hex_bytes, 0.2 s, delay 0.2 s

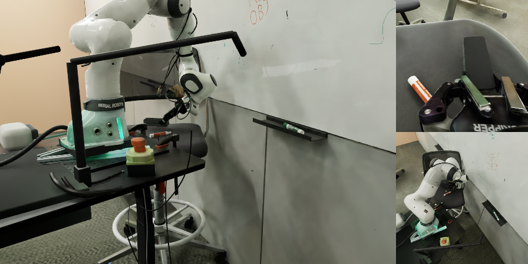R -178 417 1649, -73 64 23, 28 -3 96, 51. Camera 385, 0 28 96, 100 0 0

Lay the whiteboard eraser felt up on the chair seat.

7E07FE818800800800A98
